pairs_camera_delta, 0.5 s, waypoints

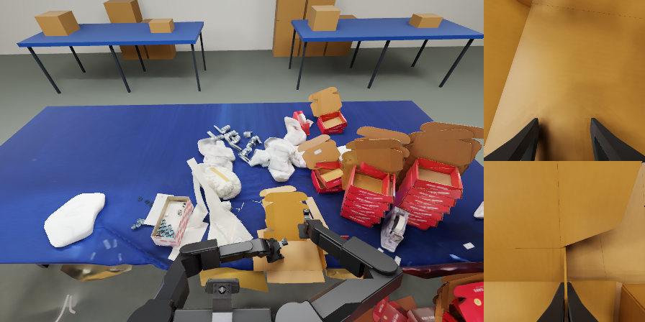R 331 384 1143, 2 51 86, 100 -3 0, 2. L 199 471 1117, 68 41 60, 19 70 -69, 45. Camera 1146, -2 -70 -71

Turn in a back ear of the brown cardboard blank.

R: position x=-1 y=+11 z=-14 rotation rx=+17.7 ry=-0.3 rz=+0.0 grip=-2 | L: position x=-12 y=+15 z=+15 rotation rx=-1.3 ry=-2.6 rz=+1.3 grip=-1
